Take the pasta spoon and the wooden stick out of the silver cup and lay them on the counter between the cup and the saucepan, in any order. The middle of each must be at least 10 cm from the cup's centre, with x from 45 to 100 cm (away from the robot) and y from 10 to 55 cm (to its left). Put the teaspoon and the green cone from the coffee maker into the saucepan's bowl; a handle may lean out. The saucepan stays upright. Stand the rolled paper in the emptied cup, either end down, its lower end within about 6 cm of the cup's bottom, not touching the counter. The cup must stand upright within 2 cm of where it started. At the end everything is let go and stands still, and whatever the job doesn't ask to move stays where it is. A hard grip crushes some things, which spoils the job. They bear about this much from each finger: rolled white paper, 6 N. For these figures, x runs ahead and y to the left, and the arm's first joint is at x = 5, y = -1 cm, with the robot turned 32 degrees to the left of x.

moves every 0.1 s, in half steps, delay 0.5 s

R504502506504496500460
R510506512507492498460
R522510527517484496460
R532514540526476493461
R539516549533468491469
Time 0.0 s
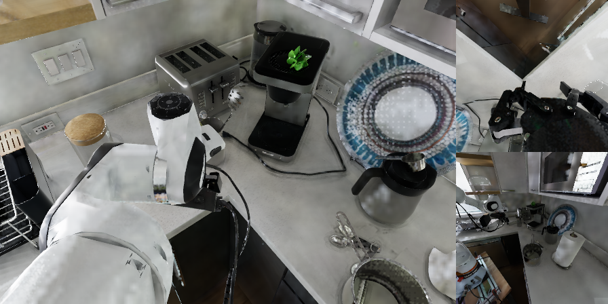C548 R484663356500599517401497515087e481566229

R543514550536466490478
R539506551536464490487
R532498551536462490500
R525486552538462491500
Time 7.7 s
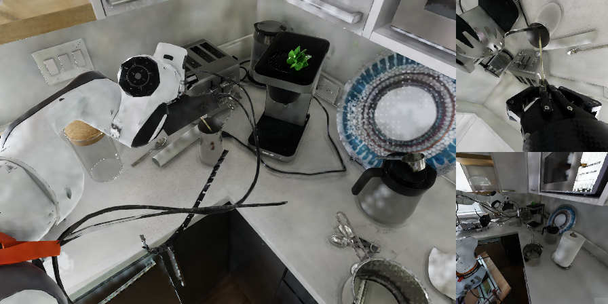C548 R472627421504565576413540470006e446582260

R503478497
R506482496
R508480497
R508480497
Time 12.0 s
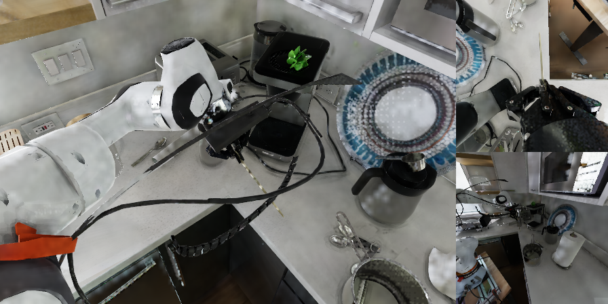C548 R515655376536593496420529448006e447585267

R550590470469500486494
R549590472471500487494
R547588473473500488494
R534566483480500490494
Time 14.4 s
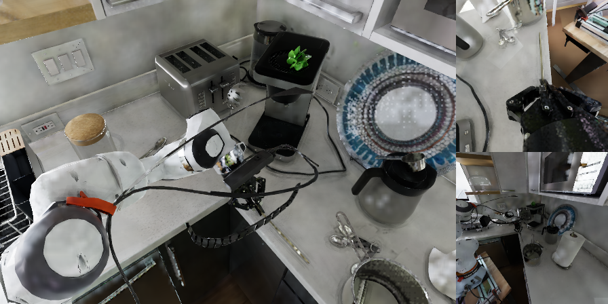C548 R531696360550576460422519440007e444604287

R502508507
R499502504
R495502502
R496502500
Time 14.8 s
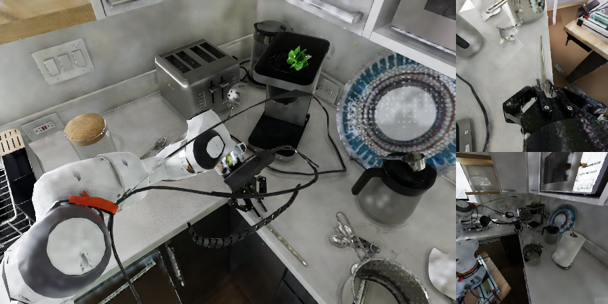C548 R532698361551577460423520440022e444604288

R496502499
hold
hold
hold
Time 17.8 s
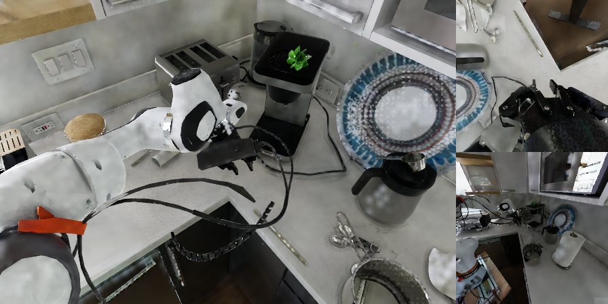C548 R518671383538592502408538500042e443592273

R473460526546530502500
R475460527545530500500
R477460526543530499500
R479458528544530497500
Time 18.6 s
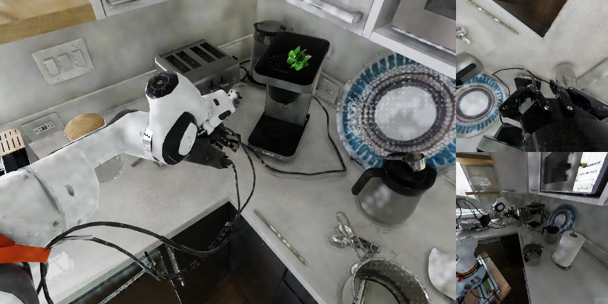C548 R505660396537586536413518545042e436592264

R479452528544532495500
R479454528544530495500
R478452530543530495500
R482458525534524494500
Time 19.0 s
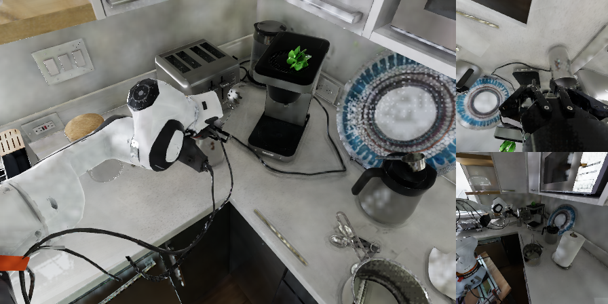C548 R501656402540578548420505560042e431596262

R488462521526518493500
R495470513515512493500
R501474509509506493500
R504476506504502495500
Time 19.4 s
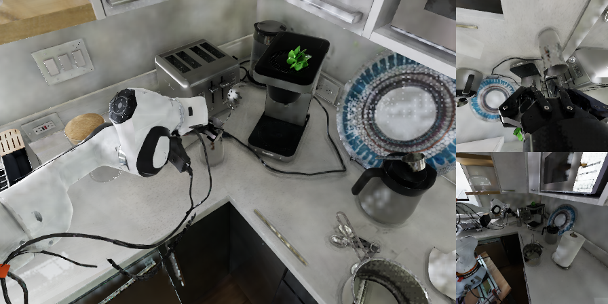C548 R497651407547567557431488571042e424604262

R505478504
R505478504
R505480504
R503484503
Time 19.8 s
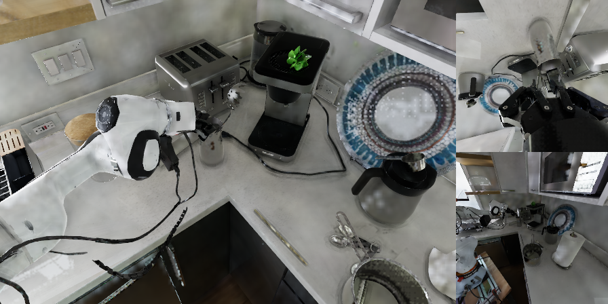C548 R494649409553559560438480575042e419612262

R501490503
hold
hold
hold
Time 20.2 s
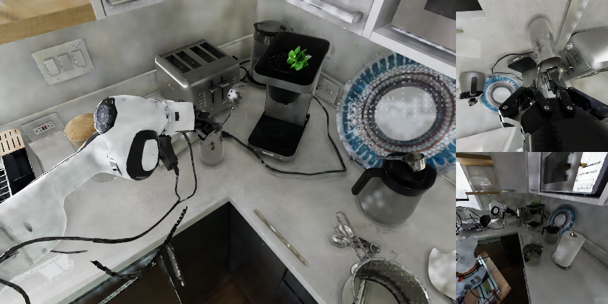C548 R495647409554558561438479576041e418613262

hold
hold
hold
hold
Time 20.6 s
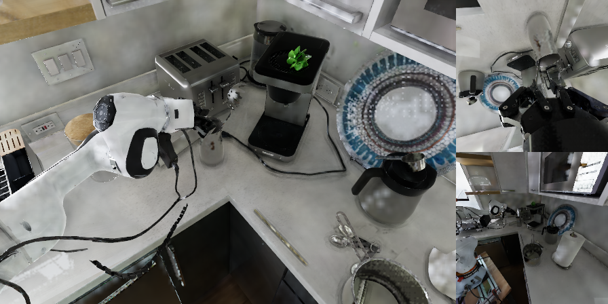C548 R495645410555557561438478575042e419613262

hold
hold
hold
R503504503500506500500
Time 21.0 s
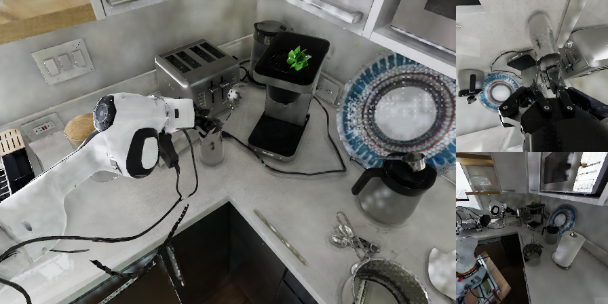C548 R495645410555557561438479575042e419614262

R506508507500510500500
R516516515501522498500
R523524524501534498500
R531530531501542496500
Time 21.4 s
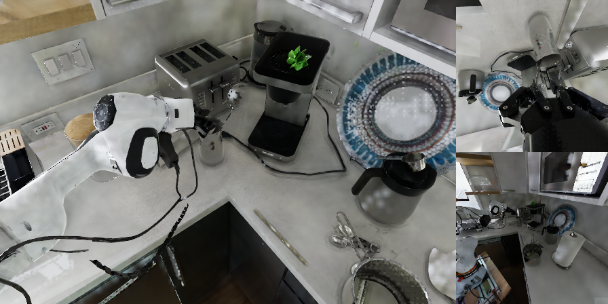C548 R495646410555557561438480575042e419614263

R537532538504546495500
R540534541505542493500
R541534539505536493500
R538530536505524493500
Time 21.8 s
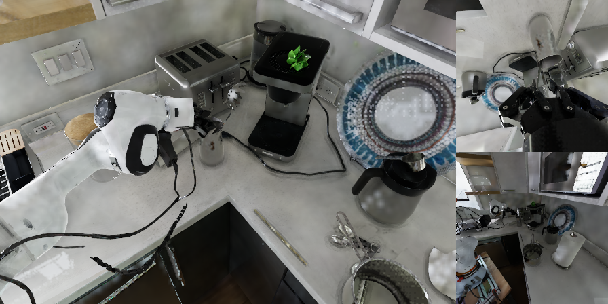C548 R496647410557559557442481579042e419616265

R533528532505516498500
R522522526504510500500
R513516518504506501500
R501510513
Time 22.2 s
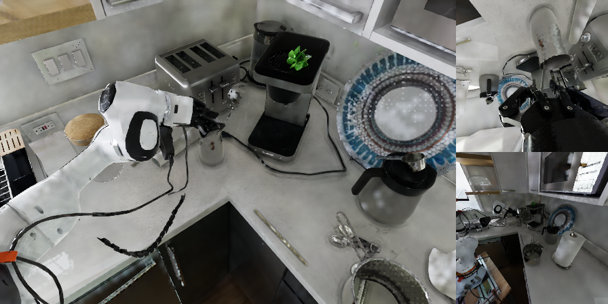C548 R501653414568560543458482589042e420625274

R495506509
R492504505
R492504505
R492506503505502504460
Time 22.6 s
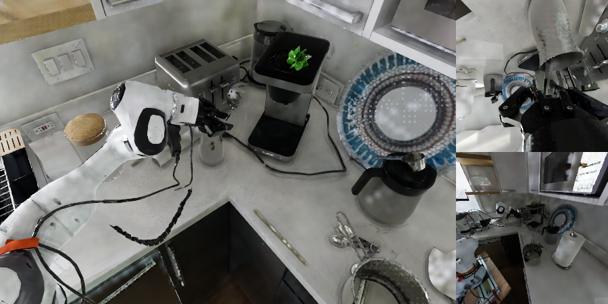C548 R507657418573557538465483592042e423631281

R494506504503502503460
R495504502503500503461
R497502501501500503471
R499500502501498503480
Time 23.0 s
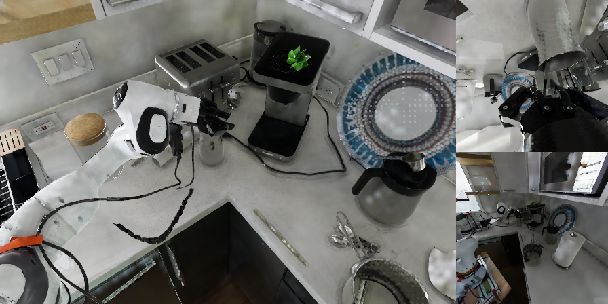C548 R508657419573557538466483592042e423632282

R499498502501498503488
R499498502501498503489
R499498502499498502489
hold
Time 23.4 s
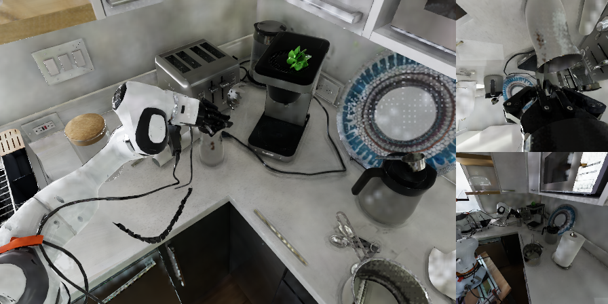C548 R507658419573557538467482593016e423632282

hold
hold
hold
R504484500
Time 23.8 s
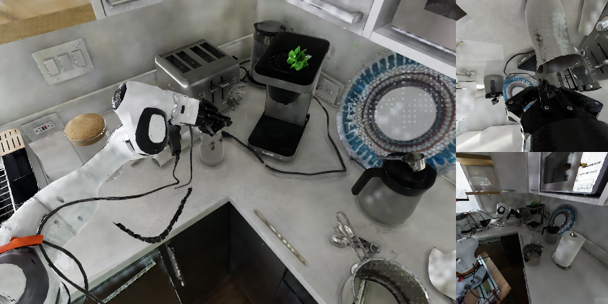C548 R507658419573557538467481593011e423632282

R509468499
R518428498
R526392499
R532362499
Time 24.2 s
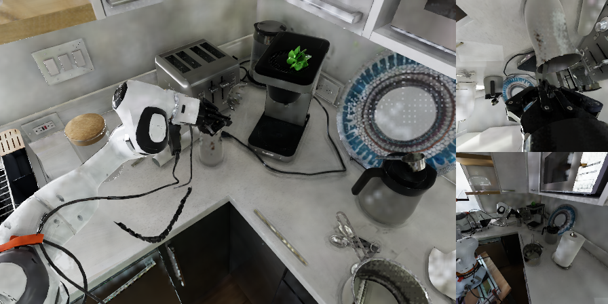C548 R507658419572558538467481592011e424631282

R533350497
R532348495
R529350496
R525356497495500502490
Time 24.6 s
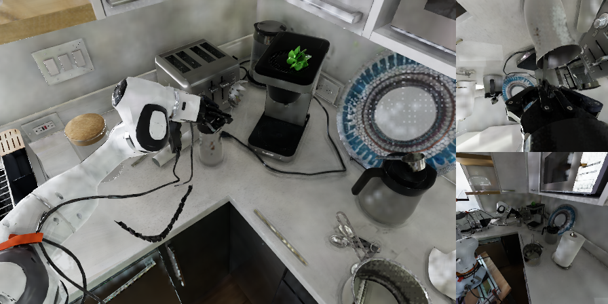C548 R508653419573557539467480592011e425628282

R520364497
R511394498494500500490
R502422501494500500490
R491460501492500499490
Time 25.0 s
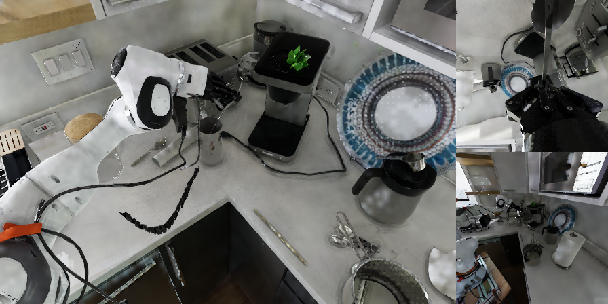C548 R514631419573556540466479592011e429619283

R485486501492500499490
R481502499491502496490
R481510499491502496490
R481512499493502497490
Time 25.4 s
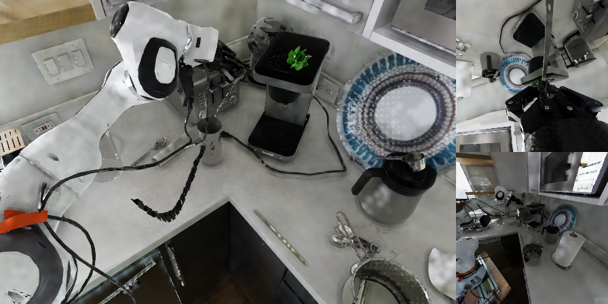C548 R520610419572556541466477591011e436609284

R483512500493502495490
R487510500495502496490
R493506502496502494490
hold
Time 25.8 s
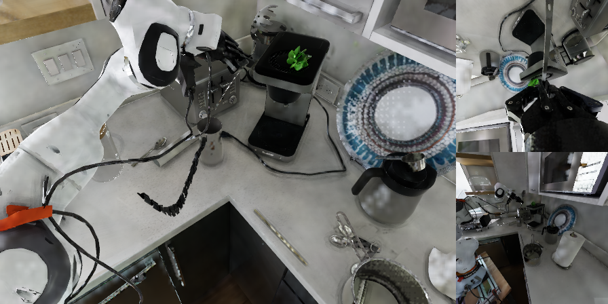C548 R521605419571557541466477591011e439606285

hold
R505496498
R504494495
R501494496
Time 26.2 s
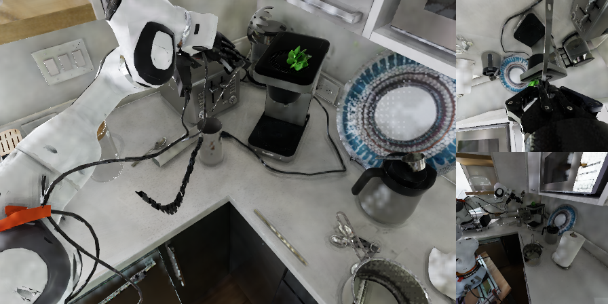C548 R518606419571558539466480592011e439607285

R499496497
hold
R496502499
R496504499
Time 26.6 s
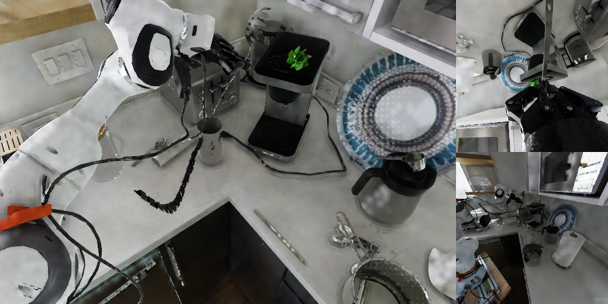C548 R519607420573557538466482592011e439608286

R496504499
R496504499
R496504499
R496504499
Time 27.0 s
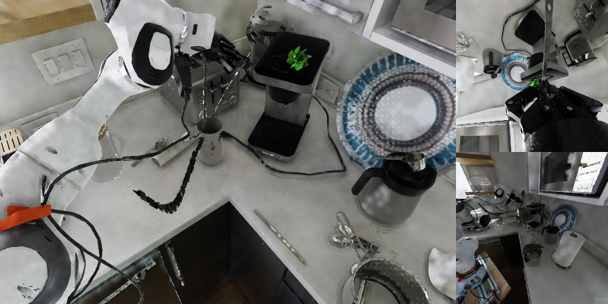C548 R519606419573557538467481592011e439609286

R496504499
R498502499
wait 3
R499506491497494503490
R500508483494490504490
R499514463485480505490
R498518448481470506490
R498526437476460508490
R500534432472454511490
R500546432470452512490
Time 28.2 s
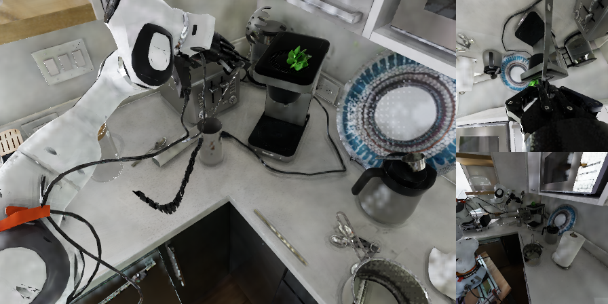C548 R519607419573557538466482592011e438608285

R503552435469452514490
R505556442469450514490
R505556446470450512490
R508558452470450510490
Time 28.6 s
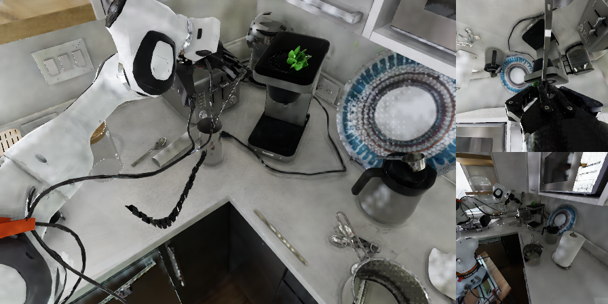C548 R519609411568562539456492589011e435604279

R508560456469450510490
R510562461469450508490
R512564464469450508490
R515566467469450508490
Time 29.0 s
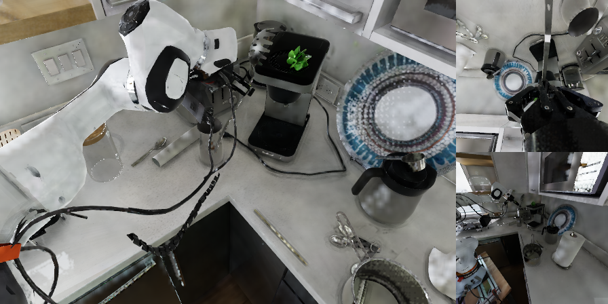C548 R520616401556572540438504579011e436594268

R518568470471452508490
R518570475471452508490
R519572477469452508490
R517578483469452508490
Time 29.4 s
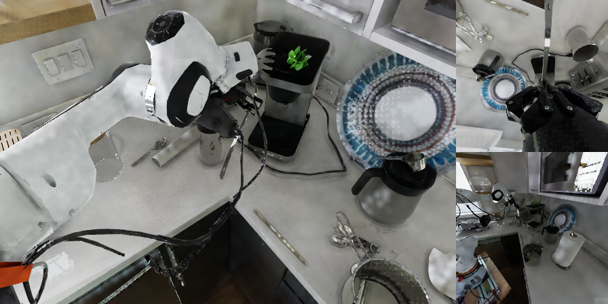C548 R522626393543582538422513561011e441586261

R519580488469452508490
R524580492469454508490
R531578492469454508490
R532574495471454508490
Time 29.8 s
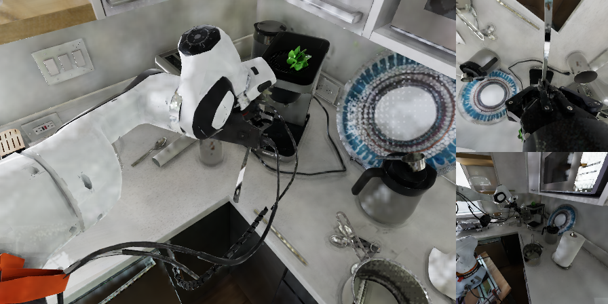C548 R526637386532589533410518540011e450579259

R531566497472456507490
R532560499474456507490
R532558499473456505490
R535560498471456504490
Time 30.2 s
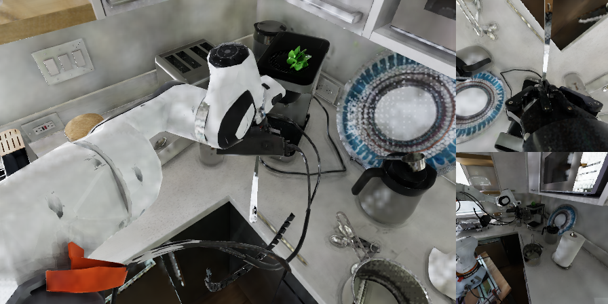C548 R528651382523595523403519516011e461575260

R536564496471458504490
R537570497470458501490
R539576500470458501490
R537582503470462499490
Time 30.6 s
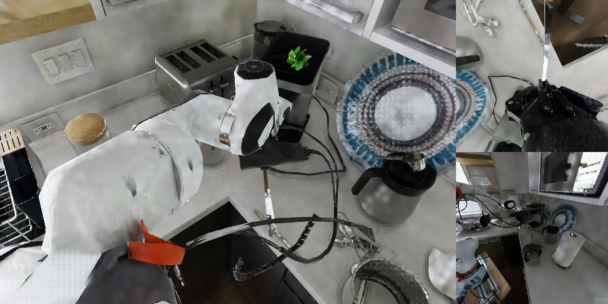C548 R533665379514598511401515492011e471575266

R537584505473466498490
R530562511480476497490
R525554514486482497490
R520546516490488498490
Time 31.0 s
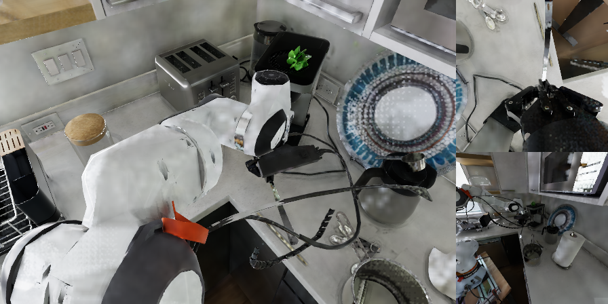C548 R536676376508600499405507468011e475578274

R515542516494490500490
R513534516496494500490
R513530516
R513524518
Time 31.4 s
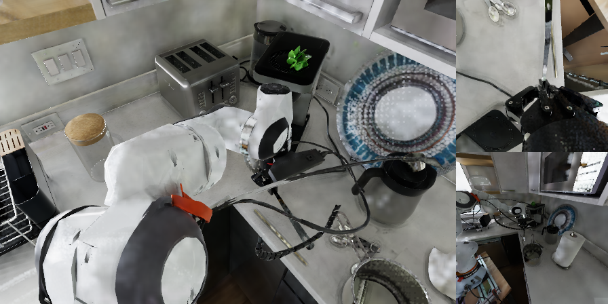C548 R540688373508599488412502453011e475584283

R512522519
R514520520
R513520522
R515518523
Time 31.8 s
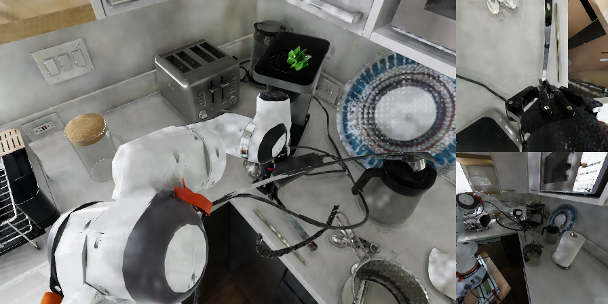C548 R541694373509598484414499448011e475588287

R515516523
R515516523
R515512523
R515510523
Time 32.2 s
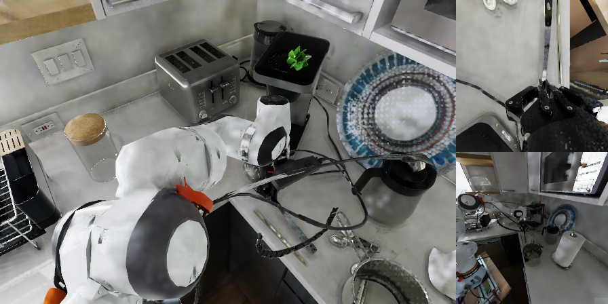C548 R540698372508598483414498448011e475589289

R515506523503498497520
R515504523503498497520
R512504519503498497519
R508504512503498497511
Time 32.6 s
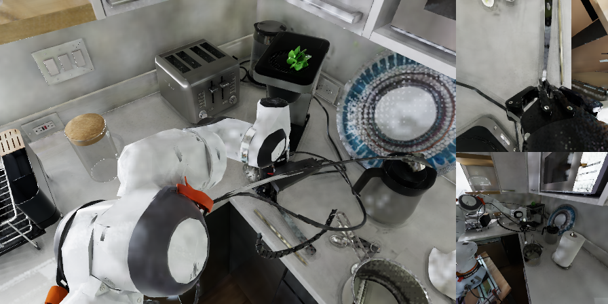C548 R541699372508598482414497448011e475590289

R504504506
hold
hold
hold
